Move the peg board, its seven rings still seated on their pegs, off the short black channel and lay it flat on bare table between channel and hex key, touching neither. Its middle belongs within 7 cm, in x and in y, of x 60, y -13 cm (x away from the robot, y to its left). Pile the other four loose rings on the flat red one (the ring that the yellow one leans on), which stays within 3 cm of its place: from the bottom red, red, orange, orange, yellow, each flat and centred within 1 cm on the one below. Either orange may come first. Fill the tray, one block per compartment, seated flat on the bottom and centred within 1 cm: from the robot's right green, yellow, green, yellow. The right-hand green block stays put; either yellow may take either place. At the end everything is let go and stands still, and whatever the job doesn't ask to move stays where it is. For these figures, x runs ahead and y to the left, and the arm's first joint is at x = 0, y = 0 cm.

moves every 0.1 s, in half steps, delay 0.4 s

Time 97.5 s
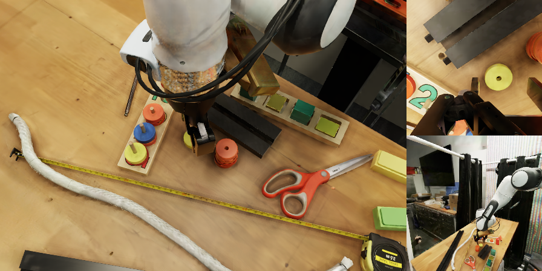C563 R496634320501600500530499405056e555488377

hold
hold
R508510506502502498500
R514522510502506498500
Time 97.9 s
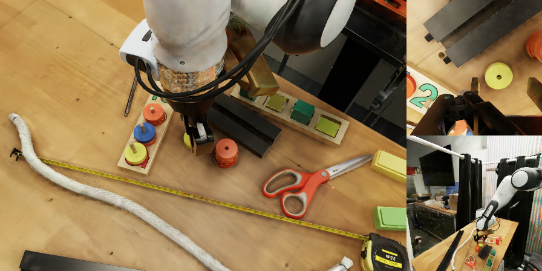C563 R496634320500600500529500404056e555488377

R508524506502506498500
R500522502500504500500
R498516498
R496512496
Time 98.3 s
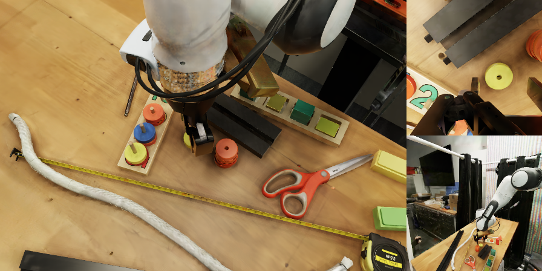C563 R496634320500600500529500404056e555488377

R496508496
R498504498
hold
hold
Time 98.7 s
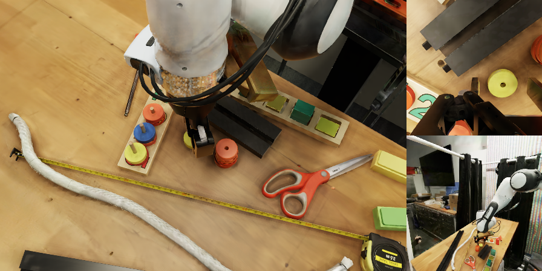C563 R496637321501600500526500404056e554489377

R498500498500500502460
R498500498500500502460
R500500498502500500460
R502502498502500500460
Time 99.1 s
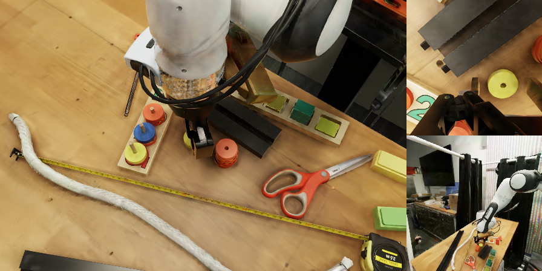C563 R496638321501600500526499403056e554490376

R502502498502500500464
R502502500500500500465
R502502502500500498465
hold
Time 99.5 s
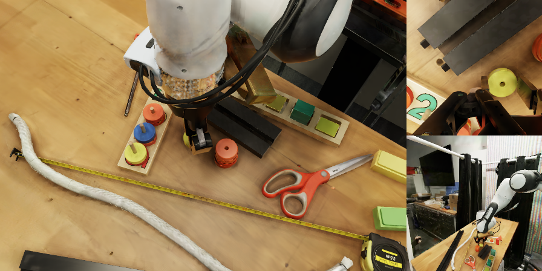C563 R496638321500600500526500404035e554490376

hold
hold
hold
R512482512502500496490
